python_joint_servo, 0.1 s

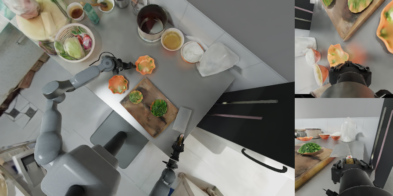R joints 84 -50 -143 95 33 13 -16, 462 -353 68, 92 30 -26, 32 -94 7, 26. L joints 13 -42 31 -66 36 -26 28, 658 272 57, 52 -43 -74, -54 51 -67, 2. Camera 472 6 1230, 4 3 -100, 64 -77 0
right.servo_j([1.471, -0.866, -2.500, 1.664, 0.575, 0.220, -0.273])
right.gripper.move(0.026)
left.servo_j([0.227, -0.731, 0.545, -1.146, 0.633, -0.447, 0.490])
left.gripper.move(0.002)

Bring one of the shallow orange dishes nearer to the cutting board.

right.servo_j([1.496, -0.850, -2.517, 1.655, 0.561, 0.217, -0.288])
right.gripper.move(0.000)
left.servo_j([0.220, -0.758, 0.551, -1.152, 0.642, -0.417, 0.508])
left.gripper.move(0.000)
